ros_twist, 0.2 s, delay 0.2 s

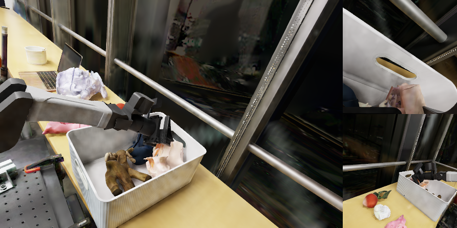R 673 -15 116, 87 -16 -46, 16 -78 60, 68. Camera 281 -387 560, 62 62 -49, 77 -60 22

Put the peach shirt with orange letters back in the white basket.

twist: {linear: {x: 0.000, y: 0.000, z: 0.000}, angular: {x: 0.00, y: 0.00, z: 0.00}}
gripper: {position: 0.068}
